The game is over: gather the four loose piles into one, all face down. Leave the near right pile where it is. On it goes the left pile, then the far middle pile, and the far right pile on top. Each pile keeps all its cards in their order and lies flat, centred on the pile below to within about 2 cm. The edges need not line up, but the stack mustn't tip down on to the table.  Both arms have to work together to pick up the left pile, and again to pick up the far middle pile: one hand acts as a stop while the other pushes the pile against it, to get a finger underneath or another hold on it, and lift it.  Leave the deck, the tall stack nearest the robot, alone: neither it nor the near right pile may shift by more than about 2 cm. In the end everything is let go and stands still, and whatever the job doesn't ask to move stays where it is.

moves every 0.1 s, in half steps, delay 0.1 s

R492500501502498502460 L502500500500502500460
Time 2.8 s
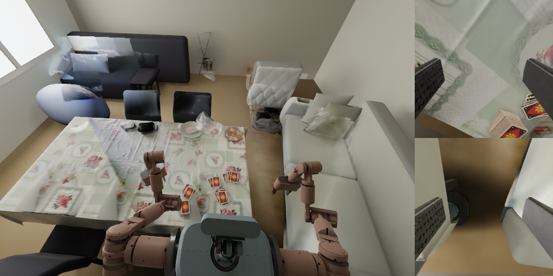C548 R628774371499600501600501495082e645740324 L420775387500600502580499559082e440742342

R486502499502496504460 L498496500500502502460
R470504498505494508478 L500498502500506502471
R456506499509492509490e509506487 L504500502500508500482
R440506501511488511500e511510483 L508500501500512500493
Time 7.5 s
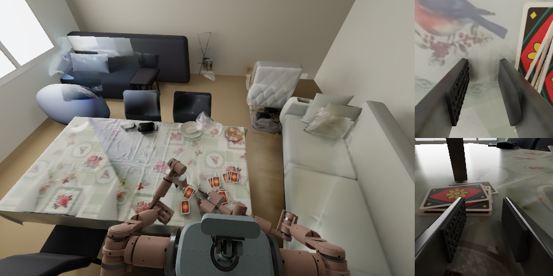C548 R486794381424526560562499578036e613759306 L453797391502600499590498457029e427750337

R500504500 L500504498
hold
Le488498503
Le488498503
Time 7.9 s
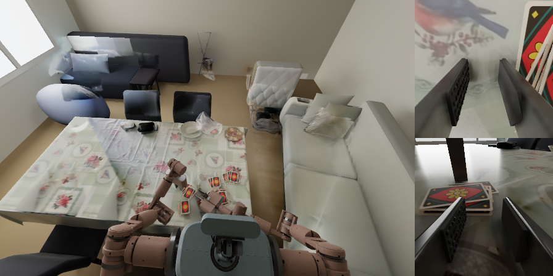C548 R485794381424525560562500578036e613759306 L453797391502600499590498457029e427751337

hold
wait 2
L500498500
L500494500
L500496500500498500512
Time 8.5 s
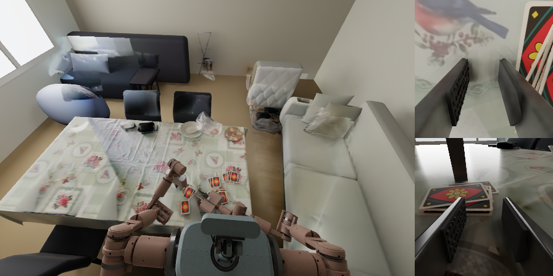C548 R485794381424525560562500578036e613759306 L453797391502600499590498457029e426750337

L502498500500498500512
hold
hold
hold
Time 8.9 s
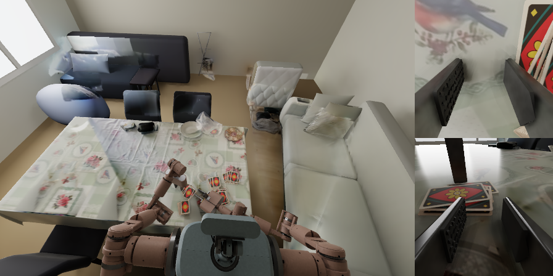C548 R485794381424525560562500578036e613759306 L453797391502600499590498457040e426750337

hold
L500500500500500500513
L500500500500500500513
hold
hold
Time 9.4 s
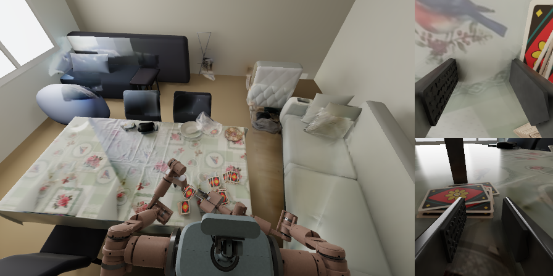C548 R485794381424525560562500578036e613759306 L453797391502600499590498457053e426750337

hold
hold
L500500500500500500513
L500500500500500500513
hold
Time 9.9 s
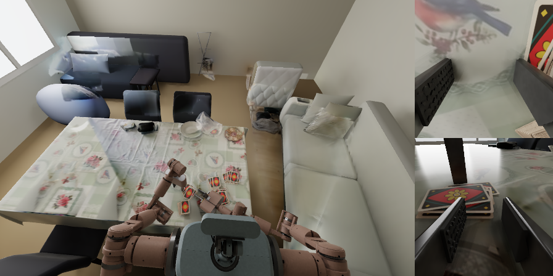C548 R485794381424525560562500578036e613759306 L452797391501600499591499458063e426750337

hold
hold
hold
L502500500500500500514
L502500500500500500514
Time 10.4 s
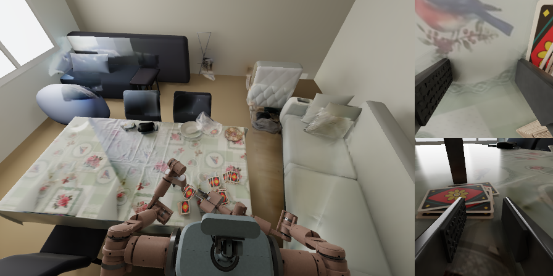C548 R485794381424525560562500578036e613759306 L452797391501600499591499458069e426750337

L504500500500500498505
L508500497
L508500497
L508500497
R498500500 L510500497
R498498500 L512498497
R498494500 L512496497
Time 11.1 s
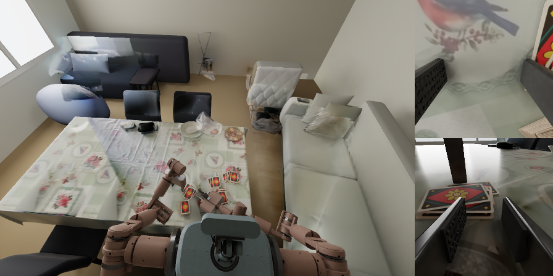C548 R485794381424525560562500578036e613759306 L451797391500600499591500459076e426750338

R496490500 L514496499
R494484502 L514492499e493494509
R494478500 L514488497e491492511
R494474500 L514484497
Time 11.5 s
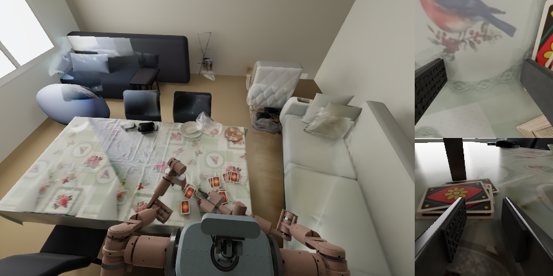C548 R486794381425527561563499578036e613759307 L451795391500600500591500459076e425749339

R494468500 L514480497
R494470500 L512484497
R494476498 L512490497
R492484499 L510496497
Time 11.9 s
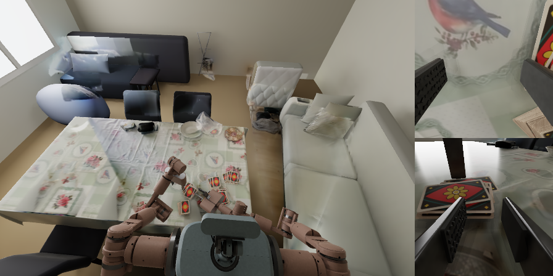C548 R486791382426528561563498578036e614757309 L452792392499600500591500459076e425748340

R492488499 L510500497
R494490498 L512500497
R494490498 L512500497
R494490498 L512500495
R494490498 L510500495
R492490499 L510502497
R494490498 L512502497
R494488498 L512502495
R492488499 L510502495
R494490498 L512500497
R494490498 L512500497
R492490499 L510502495
R502488498 L520502494
R512486495 L530502494
R530486494 L547502488
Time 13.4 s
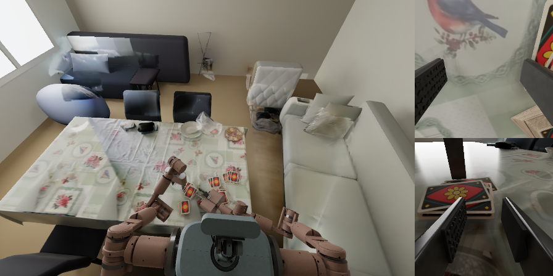C548 R487790381426528561563498578036e616757309 L453791391500600500591500459076e426747341

R541484491 L561502487
R551488490 L569502485
R555488490 L571502484e524494504
R559492487 L577502484e525490506
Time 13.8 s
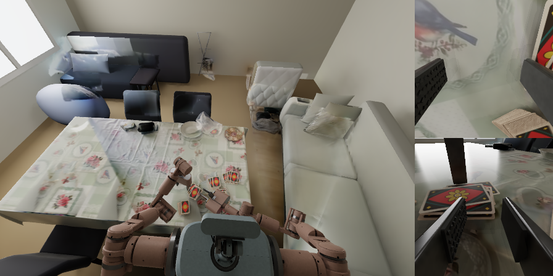C548 R497788380425527561563498578036e626757308 L462792390500600500591500460076e432747340

R563494487 L579502484
R573498486 L591500481
R581496486 L597500481
R587498485 L603500480e541478511
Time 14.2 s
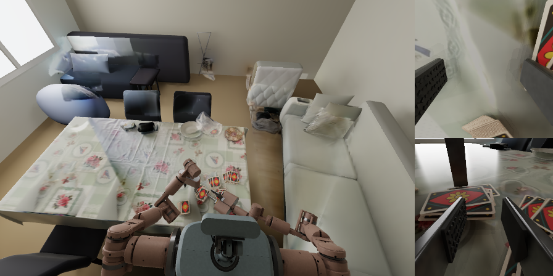C548 R511788377425527561563498578036e640755305 L477792387499600499591501459076e440744341

R587498485 L605498478e537472515
R583498484 L599498480
R581500484 L595498481
R571500486 L585498481
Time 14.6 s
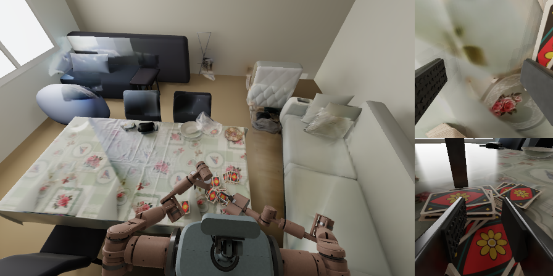C548 R529788374425527561563499578036e655751299 L495793384499600499591501459076e448739343

R561500489 L575498484e525468516
R546504492 L561504487e508468521
R534506493 L549508490
R516504495 L529506492
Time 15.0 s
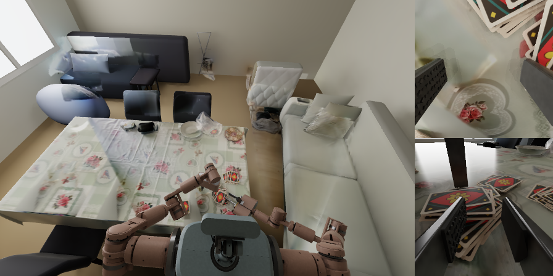C548 R541789372425527561563499578036e665747293 L507794382499600500591501459076e453734345

R502502498 L517502493
R496498498 L512500495e491490513
R496494500 L512500495e489490513
R496494500 L510498497
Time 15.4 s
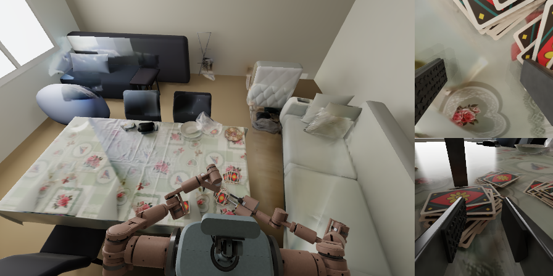C548 R543790371425527561563499578036e666747292 L509795381499600500591501459076e454733346

R496494500 L512498497
R496494498 L512498495
R496494498 L512498495
R494494500 L510498495
R494494500 L510498495
R496494498 L512498495
R496494498 L512500495
R496494498 L512500495
R496494500 L512498495
R494494500 L510498495
R508494495 L494498498
R521492492 L480496502
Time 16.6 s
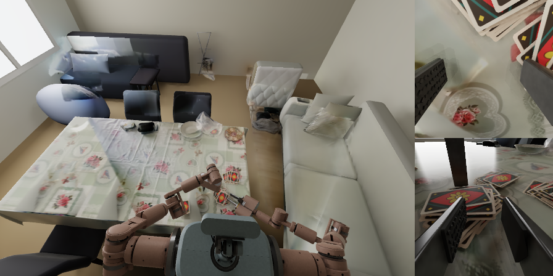C548 R543790371425527561563499578036e666746292 L509794381500600500591500459076e453733347

R520488498 L480484504
R512484505 L483472507
R498488522489512493471 L489476517500490500460e486478521
R487492539481522489471 L492486525500480500460e488474523
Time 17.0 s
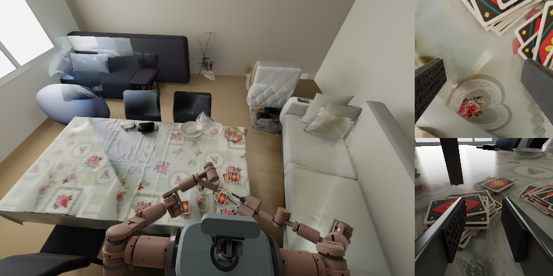C548 R546787372427528562564500576026e667745293 L507791382502600499591498459066e450732348

R473488560475534486491 L491490537502470502460
R464490577471546482500 L493492543502462502472
R459490571469554482500e331554573 L493496543500458500489
R461490565469560484500 L493498541500454498500e497472516
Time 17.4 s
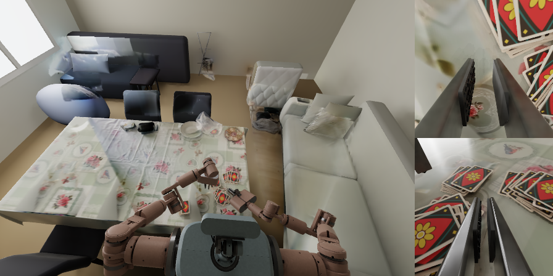C548 R543787385452550572584504553005e650748306 L505789389501600499599499483016e450727351

R461494561471560484500 L491502539500456500500e491470519
R460494559475558484500 L487504541500458502500
R464496551483550487500 L489506535500464500500
R465500545487542489500 L492508529500472500500
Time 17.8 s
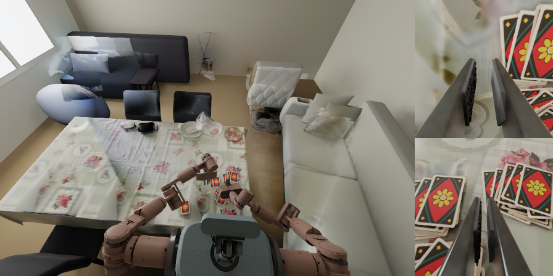C548 R538788399493568573599498511005e609751317 L503790397501600499599499516014e450722354

R473510534491524493500 L494516523500482500500e491484513
R478514524498510498500 L497522516502492500500e487486511
R493512511e487484511 L495514510
R498504502e499490510 L496504502
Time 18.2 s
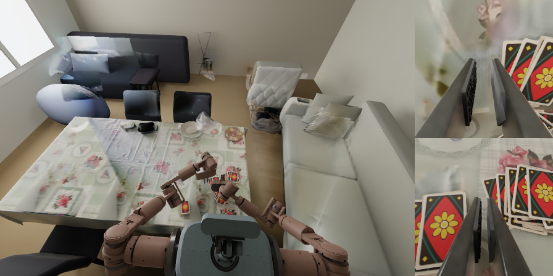C548 R534790406509572569600494494005e590745320 L502793401501600500596499528014e449720356

hold
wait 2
R502500502 L500502502
R502502502 L500502504
R500504502 L502502506
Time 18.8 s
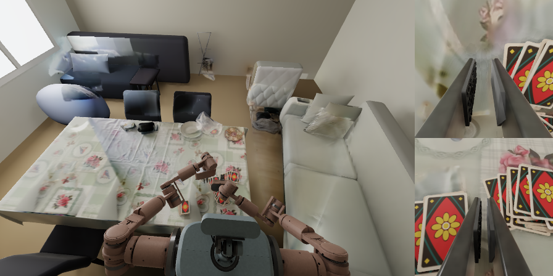C548 R534790406508572569600494494005e590745321 L502793402501600500596499528014e449720356

R500506502 L502502506
R502510502500498500500 L500504502e494490506
R502514500e513496509 L498508500e490494507
R502516498e511494509 L494512502
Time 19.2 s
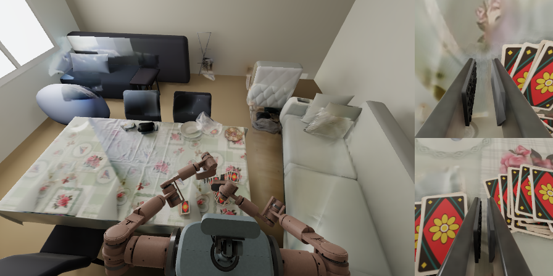C548 R534792406508571570600494494005e590745321 L502794402502600500596498528014e449719356

R502512502 L496514502
R500512502 L500514500
R500512500 L500514500
R500510500 L500510500
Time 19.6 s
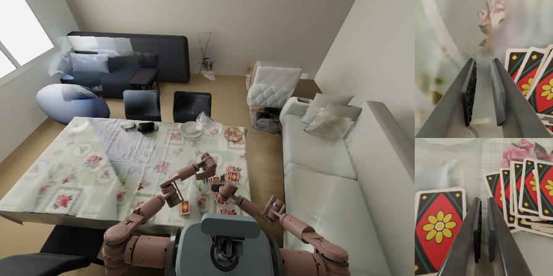C548 R534795406508571570600494495005e592744322 L502796403502600500596498528014e448719356

R502508500 L500506500
R502504500 L502504500
R500504500 L500504500
hold
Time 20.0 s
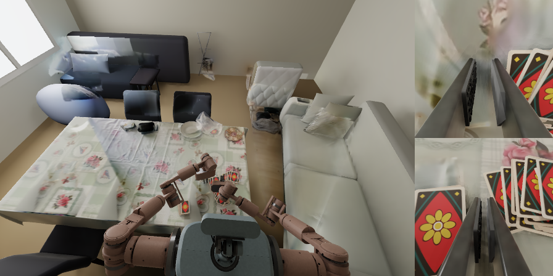C548 R534795407508571570600494495004e592744322 L502797403501600500596499528014e448719356

Re505494508
Re505494508
hold
hold
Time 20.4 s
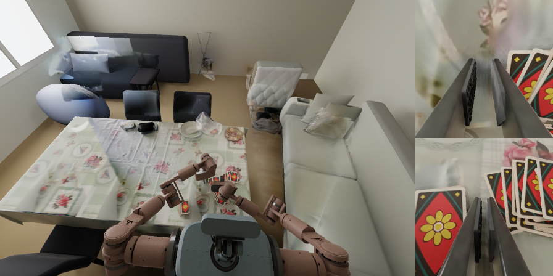C548 R534795407508571570600494495004e592744322 L502797403501600500596499528014e448719356

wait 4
R502504498
hold
hold
hold
R502502500 L502500500
L502496500
L502498500498500498513
L500500500498500498513
hold
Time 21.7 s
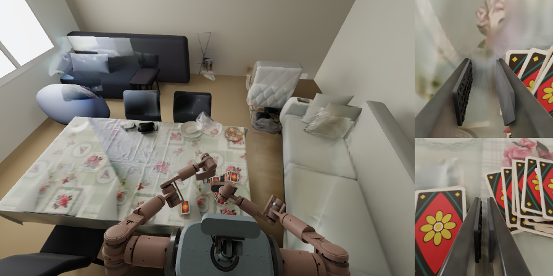C548 R534795407508571570600494495004e592744322 L502797403502600500596498528024e448719356

hold
hold
hold
L500500500500500500514
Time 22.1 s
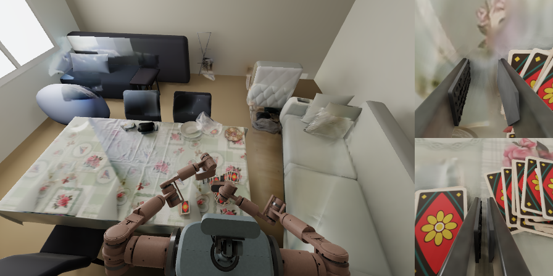C548 R534795407508571570600494495004e592744322 L502797403502600500596498528026e448719356

L500500500500500500514
hold
hold
hold
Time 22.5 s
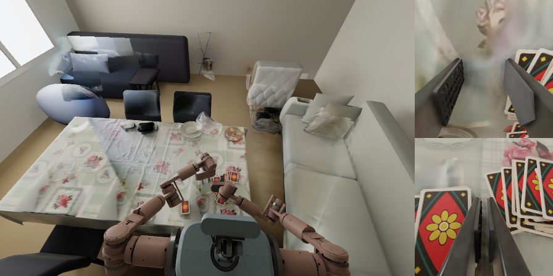C548 R534795407508571570600494495004e592744322 L502797403502600500596498528040e448719356

hold
L500500500500500500514
L500500500502500500514
hold
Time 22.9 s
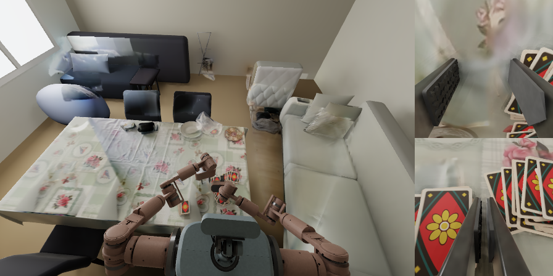C548 R534795407508571570600494495004e592744322 L502797403502600500596498528051e448719356

hold
hold
hold
L502500500500500500514
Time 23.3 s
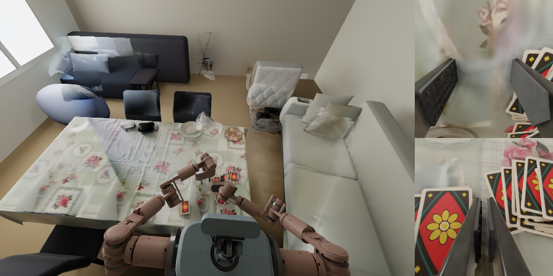C548 R534795407508571570600494495004e592744322 L502797403502600500596498528053e448719356

L500500500500500500514
L500500500500500500506
hold
hold
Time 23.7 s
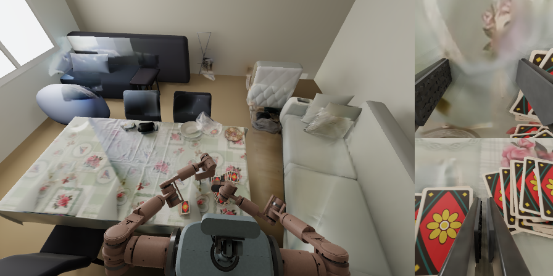C548 R534795407508571570600494494004e592744323 L501797403501600500596499528067e448719356

hold
L504500500500500500515
L502500500500500500515
R500500500500500500500 L500500500500500500506
R500500500
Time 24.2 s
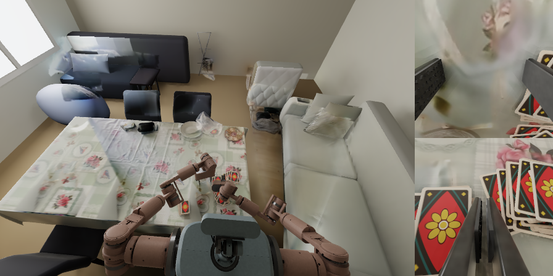C548 R536795407510570570600492494004e592744323 L501797403501600500596499528080e448719356

R500494502
hold
hold
hold
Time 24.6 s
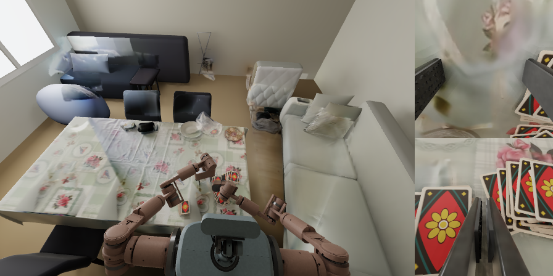C548 R536795407510571570600492494004e593743323 L501797403501600500596499528080e448719356

R504498500 L498498500500500500460
R506496500 L494496500500500500460
R506490500 L492490501500500500460
R506486500 L494486500500500500469
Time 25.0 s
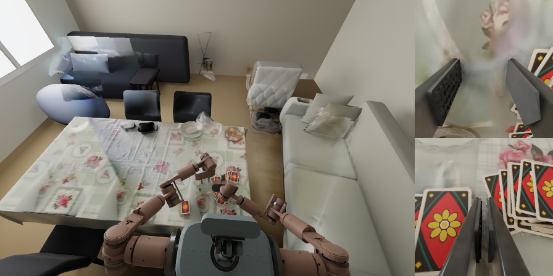C548 R535794407508571570600493495004e593743323 L501797403501600500596499528036e448719356

R504486502 L496486502500500500486
R504488502 L498486502500500500495
R502494500 L498492502
hold
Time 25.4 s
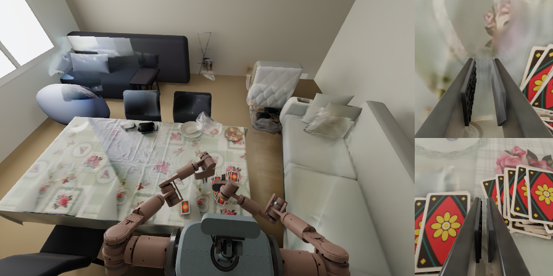C548 R536791407508571570600493495004e594743324 L500795403502600500596499528014e447719357

hold
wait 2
R502500500502502500500 L510500503
R500500498500504500500 L523500508500502500500
R500504496498506498500 L527500510500506500500
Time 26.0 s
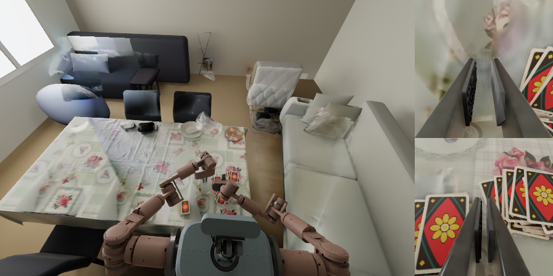C548 R536791407509571570600493494004e593743324 L501795403501600500596499528014e448717357

R500504496500506500500 L525500512502508500500
R500504496500506500500 L513496507502508500500
R500506498500508500500 L500494502500506500500
R498508500 L498504500
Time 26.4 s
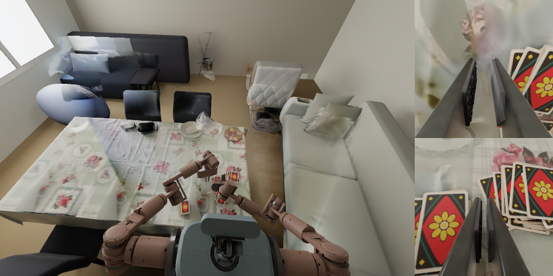C548 R536792406512571570599493490004e591742323 L505794405502600500597498523014e453714357

R498510500e496492506 L500512500
R500512498e500494506 L500516500
R500512500 L502514498
R500510500 L502510498
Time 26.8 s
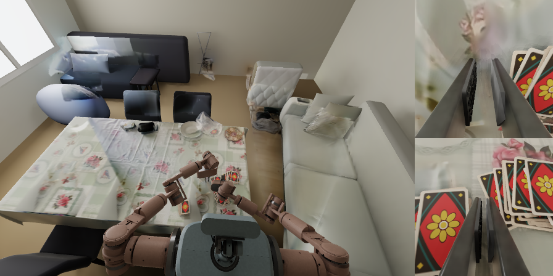C548 R536794406513571569599493488004e590742324 L505796405502600500597498522014e453714357

R502506500 L502506500
R502504500 L502504500
R500504500
hold
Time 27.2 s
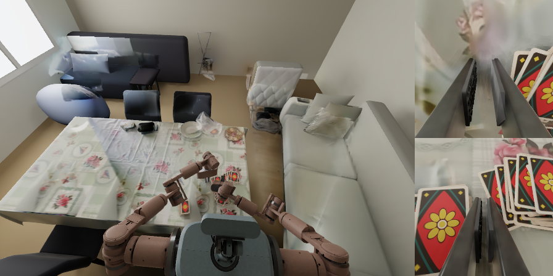C548 R536795406513571569599494488004e590742323 L505797405502600500597498522014e453714356

hold
hold
hold
hold
L500498500
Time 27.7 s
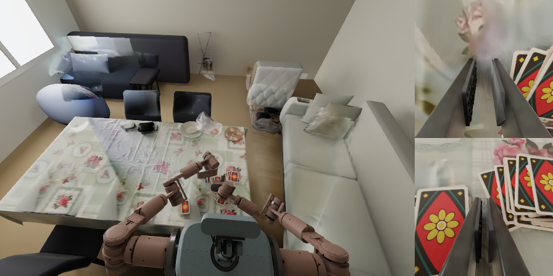C548 R536795407513571569599494488004e590742323 L505797405502600500597498522014e454714356

R500500500 L500496500
R500498500 L500496500500502500514
L500498500500502500514
hold
hold
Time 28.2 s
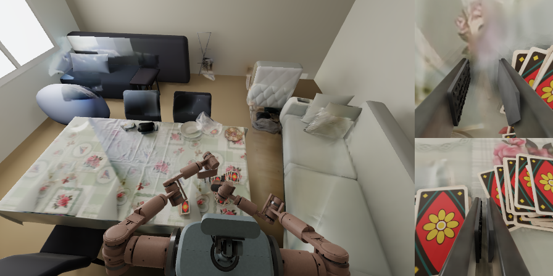C548 R536795407513571569599494488004e590742323 L505797405502600500598498521027e454714356

hold
hold
L498500500500500500515
L500500500500500500515
hold
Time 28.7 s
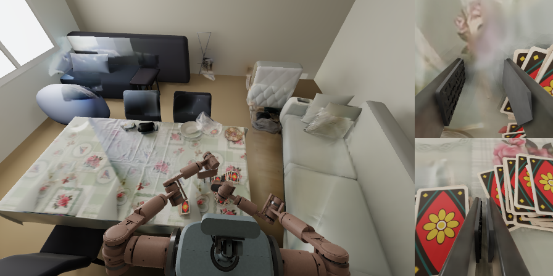C548 R536795407513571569599493488004e590742323 L505797405502600500598498521040e454714356

hold
hold
hold
L500500500500500500515
L500500500500500500515
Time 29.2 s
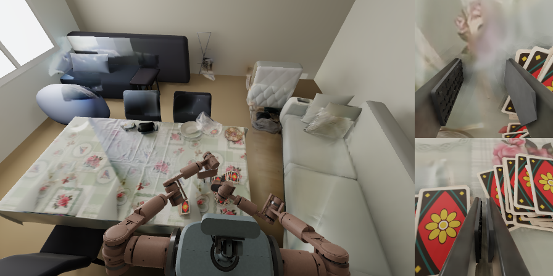C548 R536795407514571569599493487004e590742323 L505797405501600500598499521047e453714356

hold
hold
hold
hold
L500500500500500500515
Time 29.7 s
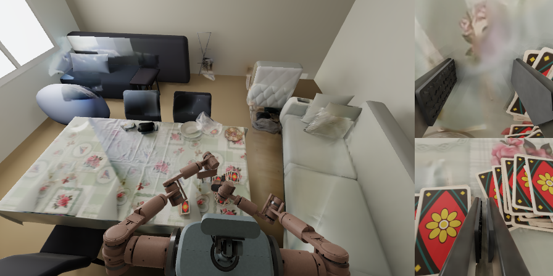C548 R537795407514571569599493487004e590742323 L504797405501600500598499521056e453714356

L500500500500500500515
L502500500500500500505
hold
L504500500
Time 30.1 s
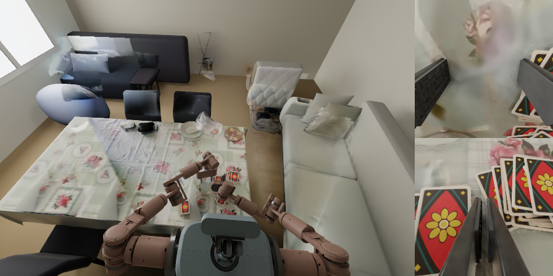C548 R537795407515571569599492487004e590742323 L503797405500600500598500521069e453714356

L504498500
L506498500
R498498498 L508496497
R496494498 L508494497
R494492498 L510494497
R492484501 L510486497
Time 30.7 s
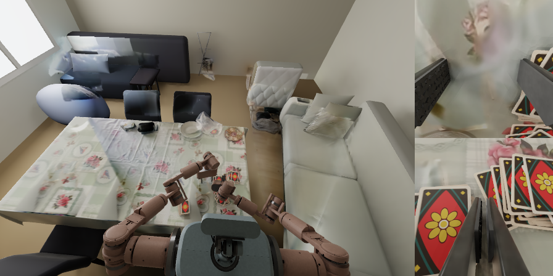C548 R538795407515571569599492487004e590742324 L504797405500600500598500521069e454714356

R490478499 L508480497
R490472499 L508474497
R490466501e499480518 L508470499
R490474501e501482518 L508476499
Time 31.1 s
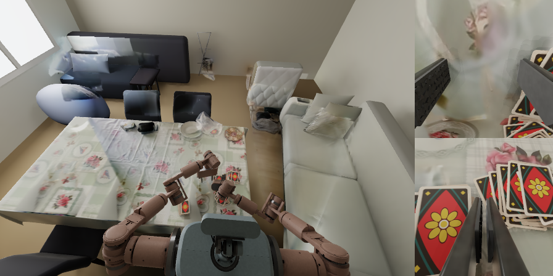C548 R538791406516571569599491486003e590741325 L504793404499600500598501522069e454713357

R492480501 L506484500
R492490499 L508492497
R492496499 L508496499
R490498499 L506498500
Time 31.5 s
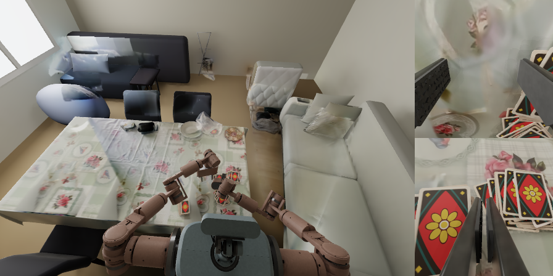C548 R538788407516571569599491486003e590738327 L504790404499600500598501521069e454711357

R492498499 L506498500
R492498499 L508498499
R490498499 L508500499
R492498499 L506500500
R492498501 L506498500
R492498501 L506498500
